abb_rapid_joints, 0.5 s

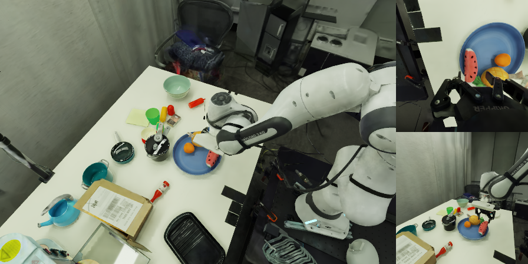R joints 11 4 -15 -139 0 143 90, 492 -37 107, 0 -1 -100, 100 -7 0, 74. Camera 349 433 955, 25 -51 -83, -90 -44 0
MoveAbsJ [10.6,4.3,-14.6,-138.6,-0.1,143.5,90.2], vmax, fine, tool0;
g_MoveTo 74.2;

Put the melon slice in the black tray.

MoveAbsJ [9.6,13.5,-13.3,-138.7,5.4,152.2,85.8], vmax, fine, tool0;
g_MoveTo 74.1;
